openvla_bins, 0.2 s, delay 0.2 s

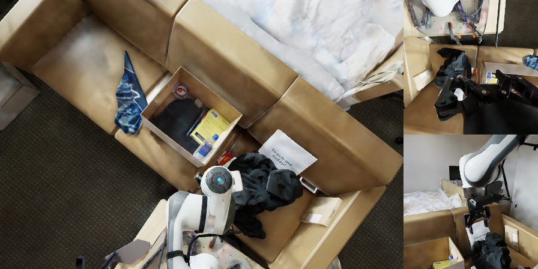R 34 207 990, -3 26 96, -82 -56 13, 82. Camera 1505, 0 -7 -100

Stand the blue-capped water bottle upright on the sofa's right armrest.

126 115 138 127 139 132 116
